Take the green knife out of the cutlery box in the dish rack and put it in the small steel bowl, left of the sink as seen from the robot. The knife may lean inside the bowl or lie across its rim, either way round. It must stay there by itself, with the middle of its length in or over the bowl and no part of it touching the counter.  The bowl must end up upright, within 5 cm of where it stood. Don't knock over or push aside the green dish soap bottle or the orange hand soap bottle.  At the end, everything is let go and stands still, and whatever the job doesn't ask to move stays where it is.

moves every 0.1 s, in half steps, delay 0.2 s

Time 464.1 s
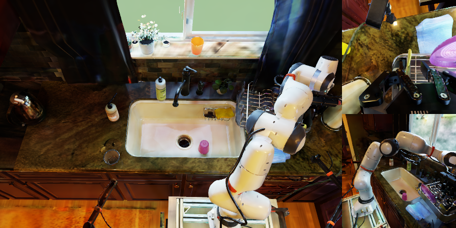C559 R685805418504594465402510517044e601722356

hold
R497516488
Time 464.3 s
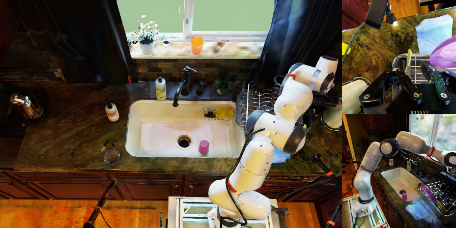C559 R685804418503593465402510517044e601722356

R496532474500498500500
R496548465
R498556462
R499552463
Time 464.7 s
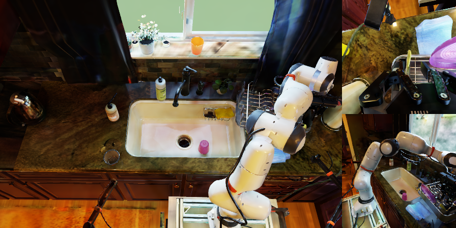C559 R685807416502593464402509517044e601722356

R499546468502496496500
R498534473504496495500
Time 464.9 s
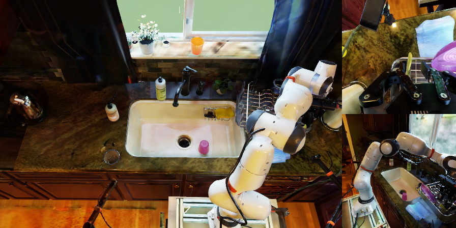C559 R685812414502593463402509517044e601722356

R498526478504496495500
R496512481504496495500
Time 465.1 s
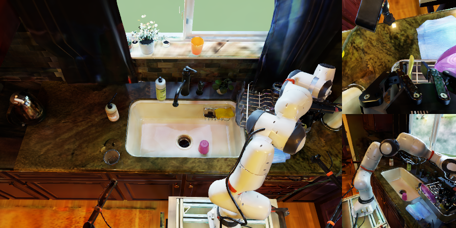C559 R685815413502593463402509517044e601722356

R498504485504496495500
R497498488504496495500
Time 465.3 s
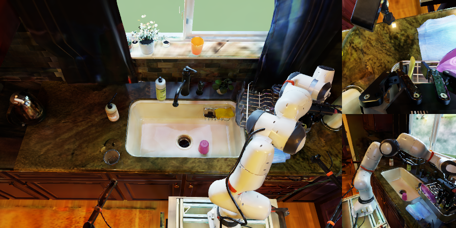C559 R685817412502593463402509517044e601722356

R497496488504496495500
R497496488504496495500
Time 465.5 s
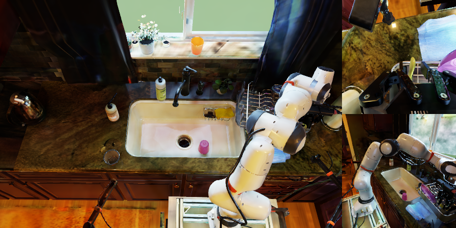C559 R685817412502593463402509517044e601722356

R497496488504496495500
R495498487
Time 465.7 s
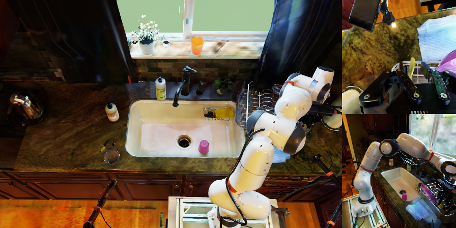C559 R685817412502593464402509517044e601721356

R492502486
R491506489
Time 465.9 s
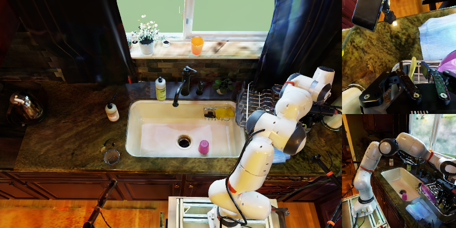C559 R686816412504594465402510516044e601720354

R494508494
R499508498
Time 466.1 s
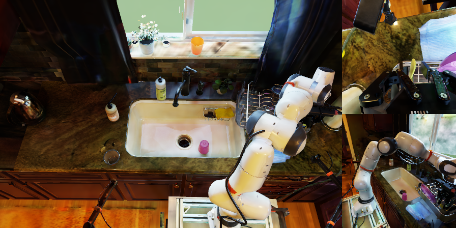C559 R685816411504594465402510515044e600719353

R501504502
hold
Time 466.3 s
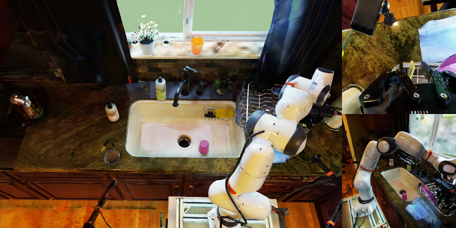C559 R684817410504594465402510515044e600718353

R504500502
R504500502
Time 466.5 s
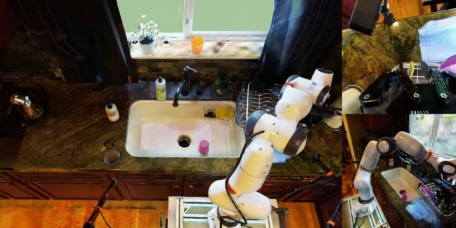C559 R684817410504594465402510515044e600718353

R504500502
R504500502
R504500502
R504500502
R504500502
R504500502
R504500502498502501460
R504500502498500501460
R503502501498500501460
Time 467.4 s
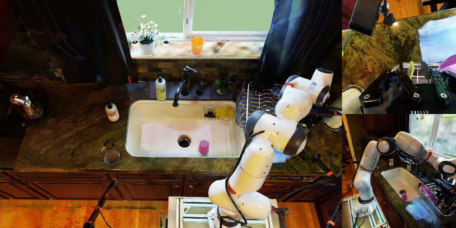C559 R684817410504594465402510515041e600718353

R502502499498500501468
R499502498498500501477
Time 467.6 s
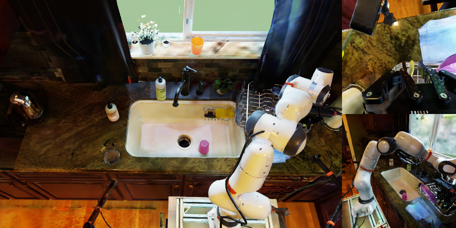C559 R685816411505594465402511515023e600719353

R499500498498500501487
R499500498498500501493
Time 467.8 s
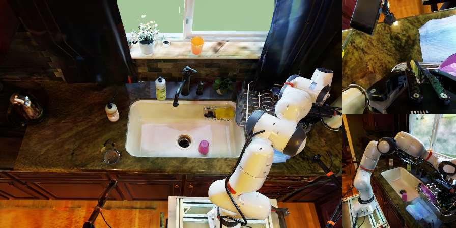C559 R685817411505594465402511515008e600719353

R499500498498500501493
R499500498498500501493
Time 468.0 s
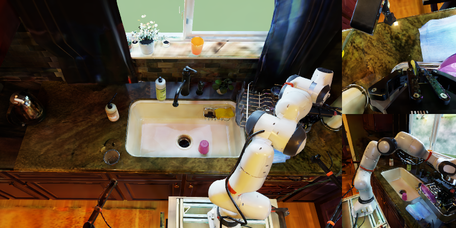C559 R685817411505594465402511515008e600719353

hold
hold
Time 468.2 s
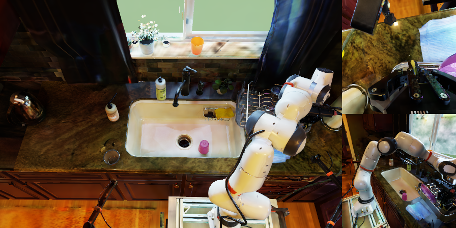C559 R685817411505593465402511515008e600719354

hold
hold
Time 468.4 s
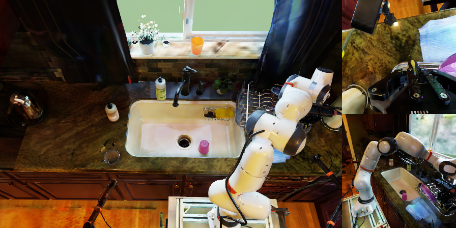C559 R685817411505593464402511515008e600719354

R495486487
R492472475
R486450457
R479428442
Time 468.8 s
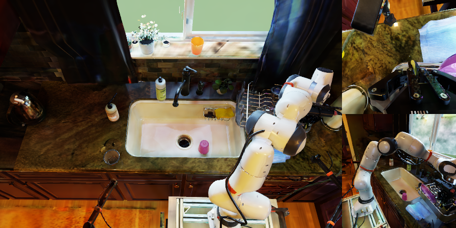C559 R685816410504593464402511515008e600719353

R471406424
R463392410505500501493
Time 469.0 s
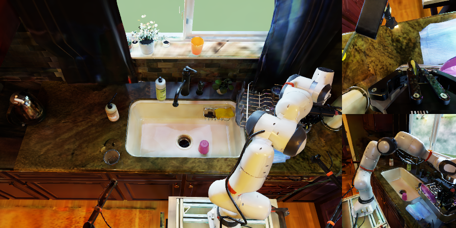C559 R685813407505592462402511515008e599717352

R456380407507500503493
R450376409507498503493
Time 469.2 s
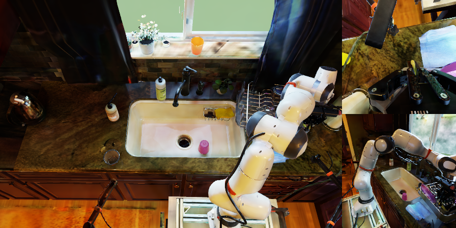C559 R685805402505592461402512516008e598714347

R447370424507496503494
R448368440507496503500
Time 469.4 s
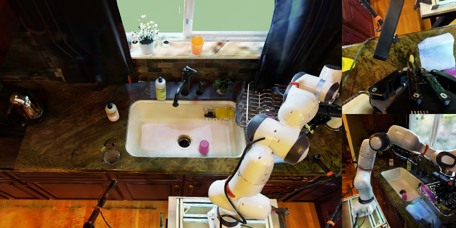C559 R684795396504592462402512517000e596710341

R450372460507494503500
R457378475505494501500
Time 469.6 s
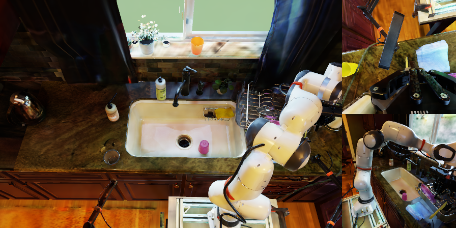C559 R681785391504593462402511518000e593706334

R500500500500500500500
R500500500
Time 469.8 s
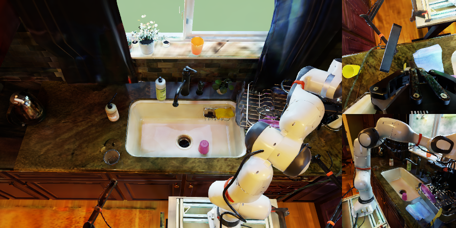C559 R678775388504593463402511518000e591704330

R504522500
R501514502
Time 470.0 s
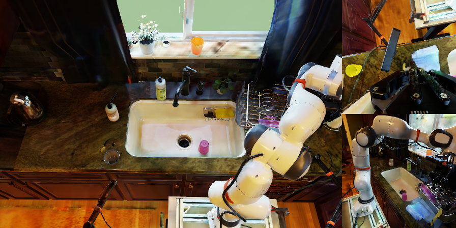C559 R678773388504593463402511518000e591704329

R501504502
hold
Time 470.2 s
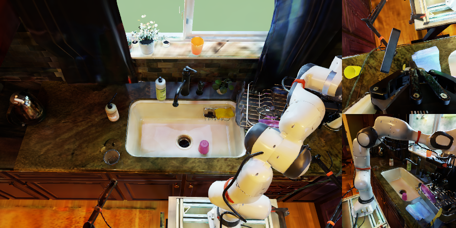C559 R678775388503592462402511518000e591704330

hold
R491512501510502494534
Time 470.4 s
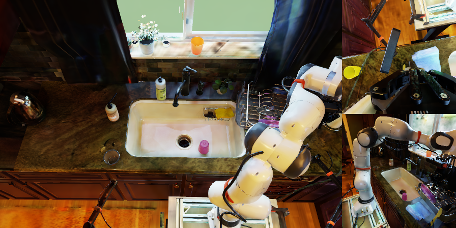C559 R678775388503592462402511518000e591704330

R481526500516504488534
R464548498527508479531
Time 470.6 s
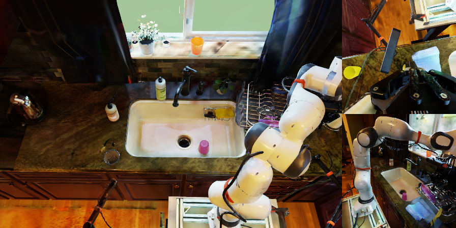C559 R678775388503592462402511518003e591704330

R445564491536508474522
R428578485542510473514
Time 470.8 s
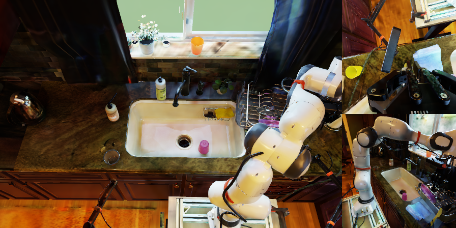C559 R678777389507593465403515521020e590703327

R413584480547510469505
R406588479549510468500
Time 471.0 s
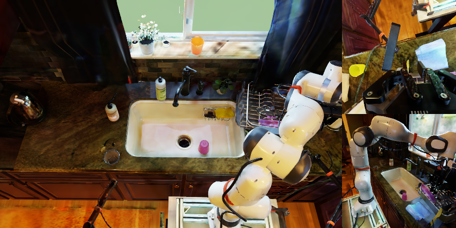C559 R677782389513595472406521526034e588701320

R400588481550510467500
R398588482551510469500
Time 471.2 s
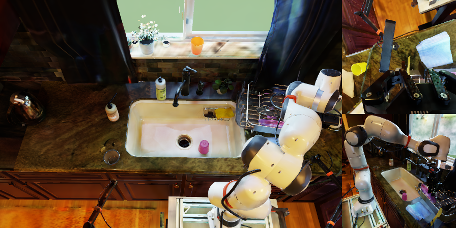C559 R673788388521596480409527531034e584700311

R402586480551510469500
R413584483551510469500
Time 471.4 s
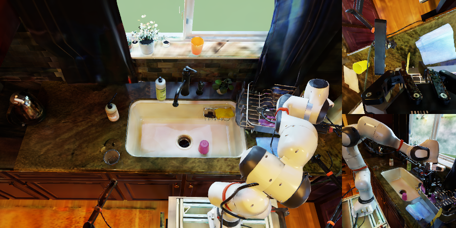C559 R669794388529595489413531537034e581699301

R424582485550510470500
R442576493546510472500
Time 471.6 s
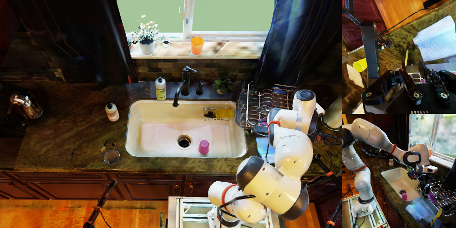C559 R664800387538592499417535544034e577700295

R457570498541510475500
R473558502537508480500
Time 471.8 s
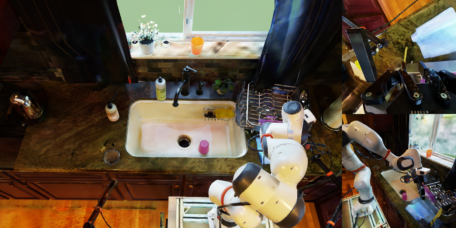C559 R661806387546588507422537550034e574700292

R484552508530506484500
R493546511526506489500
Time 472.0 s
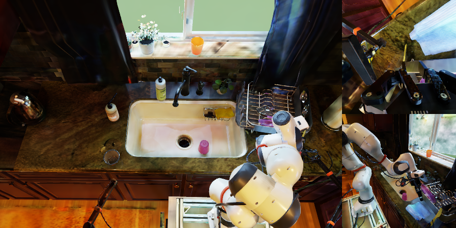C559 R660810386553583514426538556034e571700292

R498546515523504491500
R500544519520504495500
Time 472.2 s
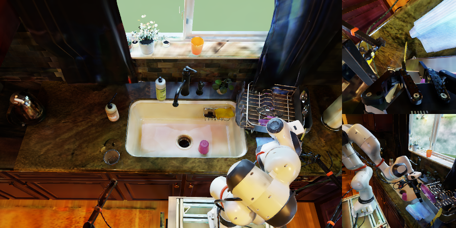C559 R661812386558579518429538559034e570700296

R502540522519504496500
R505536525519504496500
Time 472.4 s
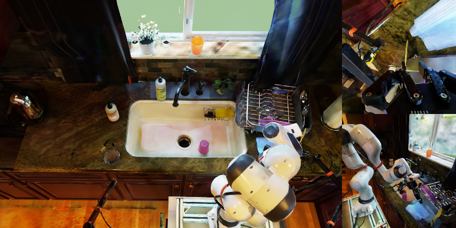C559 R662815386562576521432538562034e571699299

R505536527517502497500
R507538526517502497500
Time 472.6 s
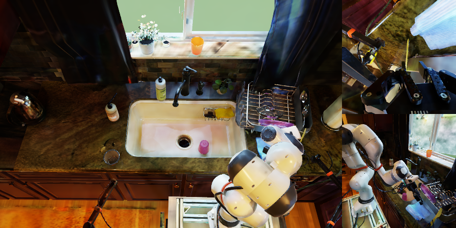C559 R663817387564573522434538565034e573699302

R507540526519502496500
R515548528517504494500
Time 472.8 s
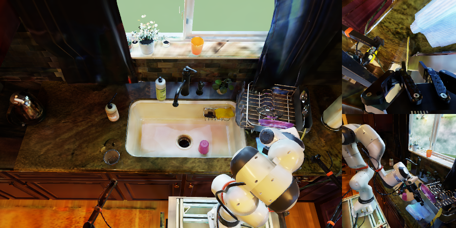C559 R665818389566570525435537567034e576699305

R519554531517504494500
R536570537511502498500
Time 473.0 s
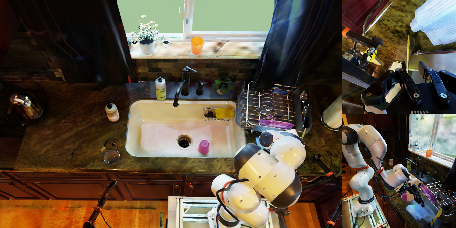C559 R667820390569567527437536569034e578699308

R551584542507500503500
R555586537
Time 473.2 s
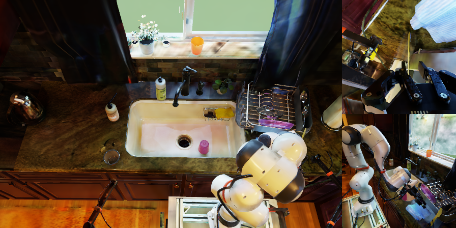C559 R670823392571564530439535571034e582700313

R551584535500500507500
R529566525499500505500
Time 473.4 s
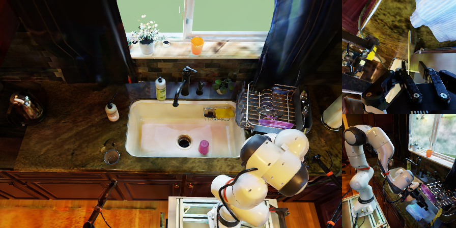C559 R675827394571563530439534572034e587701319

R509546515499500505500
R492528507
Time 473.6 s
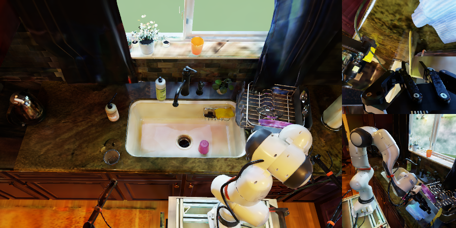C559 R679832396571563530440534572034e592703324

R487516501
R484510496
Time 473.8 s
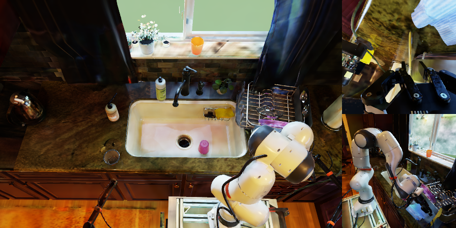C559 R680834398571564529440534572034e594704327

R483510494
R483510494
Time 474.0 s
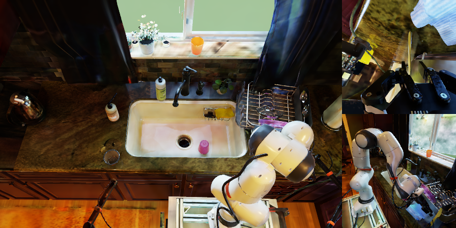C559 R680834398571564530440534572034e594704327

R484510493
R486508492
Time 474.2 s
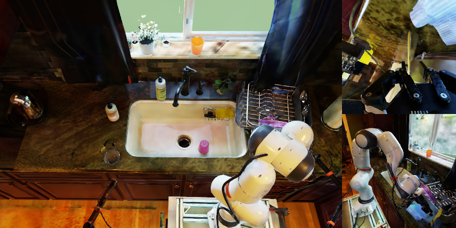C559 R680835398571564530439534572034e594704327

R491504493
R495502496
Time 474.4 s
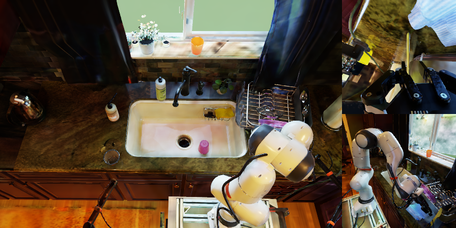C559 R679835398571564530439534572034e594704327

hold
hold
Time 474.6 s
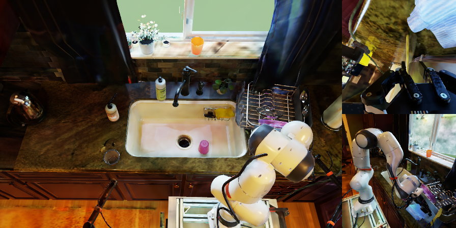C559 R678836397570565530439533572034e594704327

R498496501
R500496500
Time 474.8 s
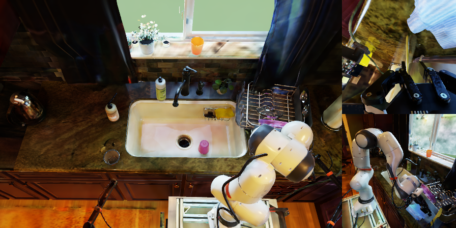C559 R678836397570565530439533572034e594704327

R501496502
R501496502
R501496502
R501496502
R501496502
R501496502
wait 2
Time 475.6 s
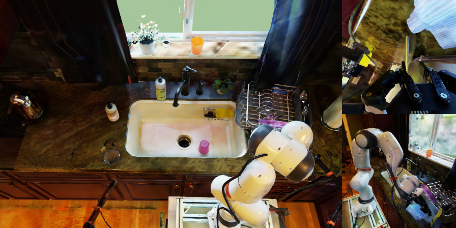C559 R678836397570565530439533572034e594704327

hold
hold
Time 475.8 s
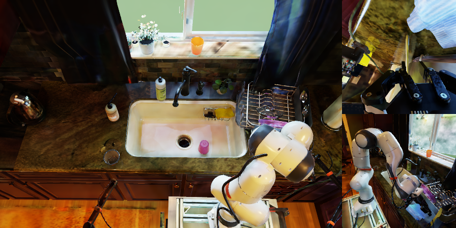C559 R678836397570565530439533572034e594704327

hold
R514512503
R528524509
R540534513
R550548514
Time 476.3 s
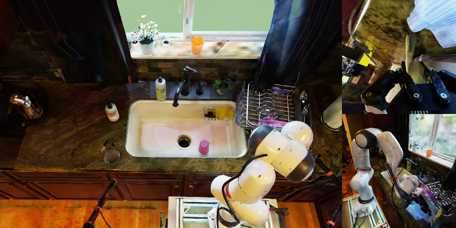C559 R679835398570565530439533572034e594704327

R549554515
R545556517
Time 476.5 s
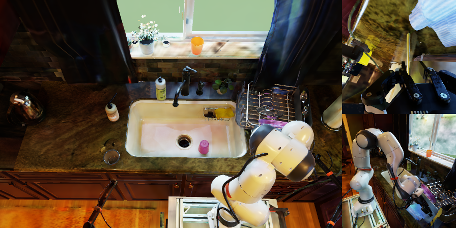C559 R681836398570564531439533572034e596705329

R538550517
R534542517
